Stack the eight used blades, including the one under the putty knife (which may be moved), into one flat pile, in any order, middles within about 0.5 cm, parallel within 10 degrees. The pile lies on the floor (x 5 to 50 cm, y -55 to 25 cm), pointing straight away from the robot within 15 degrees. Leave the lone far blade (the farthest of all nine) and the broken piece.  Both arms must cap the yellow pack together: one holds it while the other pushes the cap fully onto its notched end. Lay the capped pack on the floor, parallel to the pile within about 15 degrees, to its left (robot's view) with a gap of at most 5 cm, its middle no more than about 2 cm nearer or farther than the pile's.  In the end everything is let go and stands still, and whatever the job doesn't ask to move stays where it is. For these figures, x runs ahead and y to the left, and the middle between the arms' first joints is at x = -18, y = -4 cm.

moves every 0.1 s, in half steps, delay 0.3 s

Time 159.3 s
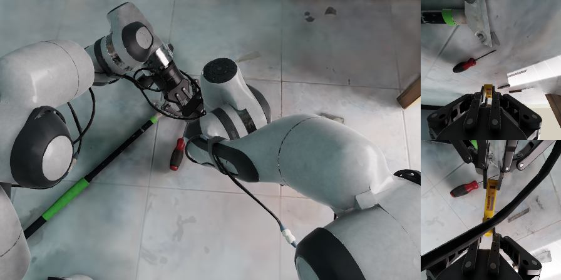C569 R514747344508600494563499578027e553612261 L493745362551571451569501572022e422633301

R500508513496506495490
R502506508496504497490
R502506508496504497490
R503506505
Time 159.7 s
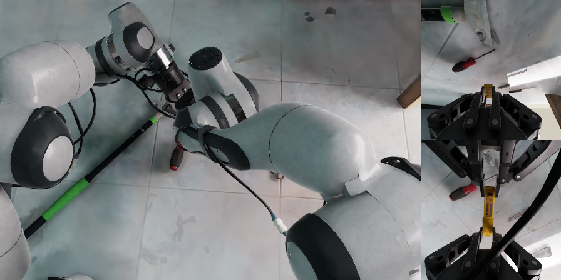C569 R511746346512599490566500575027e551614265 L494745362551571450569502573022e422633301

R504508505 L496498500
R504508503 L496498500
R505506502 L496498500
R504504500 L496498500
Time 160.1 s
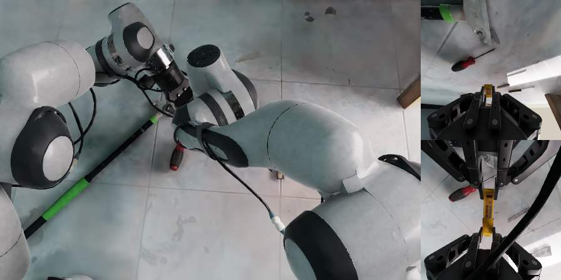C569 R511746347513599489567500574027e551615266 L494745362551570450568502573022e422633301

R504502500 L496498500
R504500500 L495498498
L495498498
L495498498
